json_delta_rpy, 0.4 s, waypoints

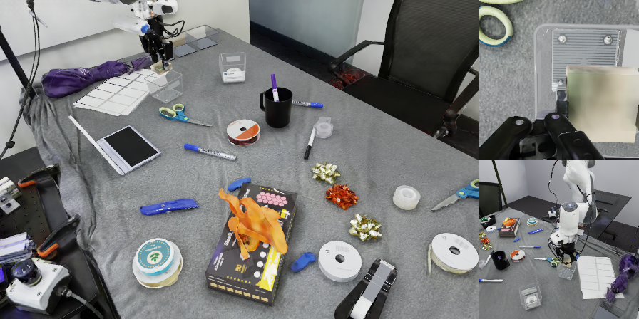R 628 303 121, -2 0 -100, -25 97 0, 51. Camera 267 -714 624, 40 62 -68, 81 -58 -6

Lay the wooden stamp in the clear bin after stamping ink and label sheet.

{"arm": {"position": {"x": -2.2, "y": -2.6, "z": -26.9}, "rotation": {"roll": -0.1, "pitch": 0.0, "yaw": 0.1}, "grip": 0.12}}
